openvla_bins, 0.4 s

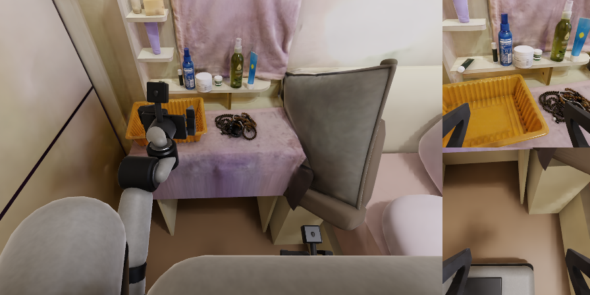R 223 306 630, 1 3 100, 100 1 -1, 90. L -125 -104 587, 11 -62 77, 99 7 -8, 89. Base. Camera 554, 0 -70 -72

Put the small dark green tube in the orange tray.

128 128 128 128 128 128 251 128 128 128 128 128 128 252 143 129 128
